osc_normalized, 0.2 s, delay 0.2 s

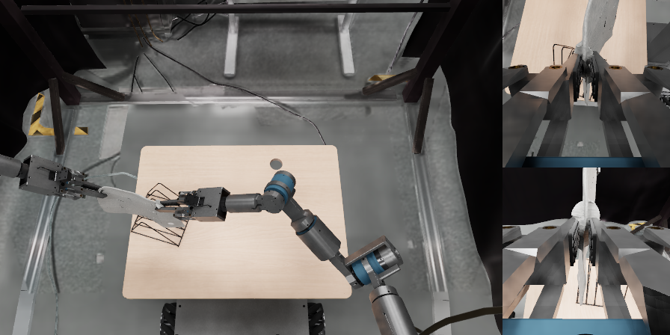R 440 212 361, 14 86 -49, 99 -16 0, 9. L 485 394 361, 5 -59 -81, -100 -8 0, 9. Camera 71 -50 1419, 42 1 -91, 0 -100 -1

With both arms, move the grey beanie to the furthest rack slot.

[0.064, -0.019, 0.008, -0.005, 0.000, 0.035, 0.92, 0.055, -0.019, 0.012, -0.002, 0.011, 0.088, 0.94]
